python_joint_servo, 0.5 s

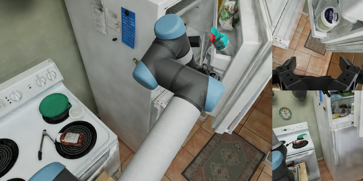R joints -191 -96 75 -94 -104 -19, 520 -26 542, 34 -31 -89, 3 -94 34, 85. Camera -2 -49 1065, 57 27 -78, 44 -90 1
arm.servo_j([-3.336, -1.668, 1.317, -1.638, -1.813, -0.333])
arm.gripper.move(0.085)

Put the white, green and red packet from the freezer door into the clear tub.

arm.servo_j([-3.347, -1.427, 0.846, -1.677, -1.769, -0.824])
